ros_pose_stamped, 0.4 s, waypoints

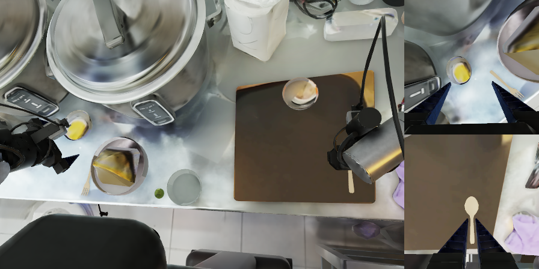R 315 -377 28, 15 0 -99, 2 -100 0, 19. L 350 411 97, 42 -8 -90, -78 -55 -31, 102. Camera 158 -197 851, 26 24 -93, 6 -97 -23
right_pose: {position: {x: 0.3147, y: -0.3768, z: 0.0276}, orientation: {x: 0.997, y: 0.011, z: 0.077, w: 0.000}}
right_gripper: {position: 0.0190}
left_pose: {position: {x: 0.3497, y: 0.4113, z: 0.0967}, orientation: {x: -0.855, y: 0.471, z: -0.209, w: 0.066}}
left_gripper: {position: 0.1021}

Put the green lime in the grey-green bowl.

right_pose: {position: {x: 0.3098, y: -0.3698, z: 0.0628}, orientation: {x: 0.997, y: -0.020, z: 0.075, w: -0.008}}
right_gripper: {position: 0.0576}
left_pose: {position: {x: 0.3495, y: 0.4113, z: 0.0965}, orientation: {x: -0.855, y: 0.470, z: -0.209, w: 0.065}}
left_gripper: {position: 0.1034}
